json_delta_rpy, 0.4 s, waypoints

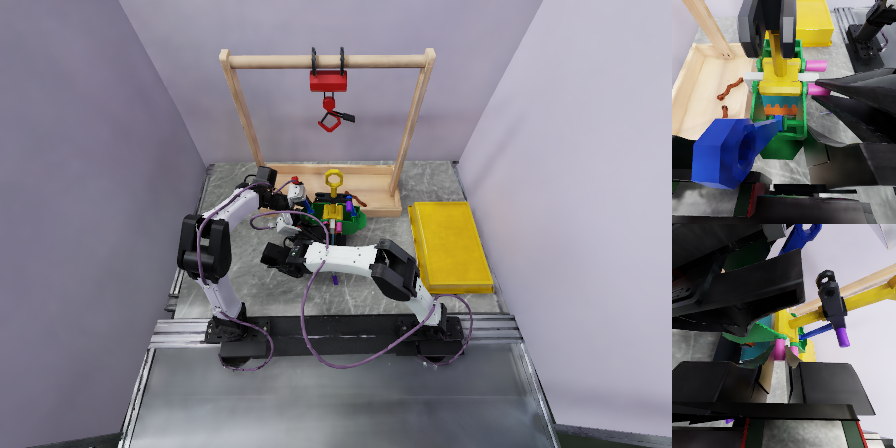R 282 37 194, 96 -26 -14, -4 -59 81, 16. L 344 79 169, -4 -94 -34, -100 5 -1, 70. Camera -184 0 968, 53 -1 -85, -1 -100 0

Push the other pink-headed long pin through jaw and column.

{"right": {"position": {"x": -2.2, "y": 0.3, "z": 0.0}, "rotation": {"roll": 0.3, "pitch": 0.0, "yaw": 0.0}, "grip": 0.34}, "left": {"position": {"x": -0.1, "y": -0.1, "z": 0.0}, "rotation": {"roll": 0.0, "pitch": -0.1, "yaw": 0.0}, "grip": 0.33}}
